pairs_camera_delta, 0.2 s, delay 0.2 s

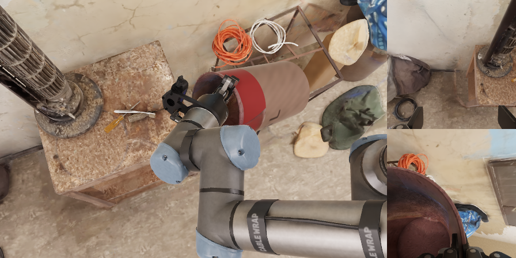R 94 -112 882, 45 -58 68, 29 -63 -72, 7. L -479 115 527, -19 -19 96, 93 -36 11, 88. Camera 1050, 0 -26 -97

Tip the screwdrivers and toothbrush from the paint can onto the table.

R: position x=+139 y=+15 z=+49 rotation rx=-27.1 ry=-25.4 rz=+6.1 grip=-7
